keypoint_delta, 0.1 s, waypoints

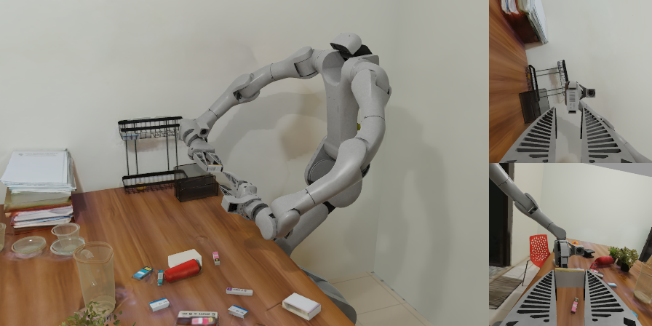R -113 669 1783, 39 17 -91, -89 -19 -42, 51. L -69 689 1708, -49 -12 86, 23 -97 -1, 44. Camera 932, 0 34 94, 100 0 0

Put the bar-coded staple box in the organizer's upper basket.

R476448565463568506473560514 L508465422511591527497589465
